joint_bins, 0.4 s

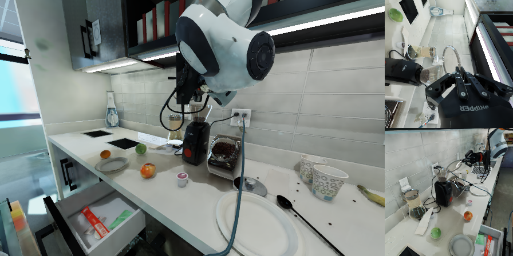R joints -2 3 -41 -128 89 88 -41, 553 -134 415, 65 76 -4, 2 3 100, 9. Camera 91 -410 355, 85 48 -21, 50 -86 4

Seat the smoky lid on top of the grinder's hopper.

118 151 129 152 139 117 135 0
